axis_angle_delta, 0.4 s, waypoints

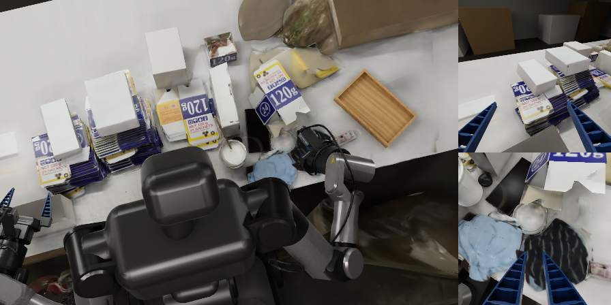R 196 -419 92, 44 21 -87, 43 -90 0, 23. L 247 408 235, 89 -38 -24, -38 -92 3, 101. Camera -168 -71 1844, 24 -6 -97, -25 -97 0

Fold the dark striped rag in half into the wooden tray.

right position: -1.4 0.9 -6.1; rotation: -0.39 0.92 0.01 9.3; gripper: 2.2
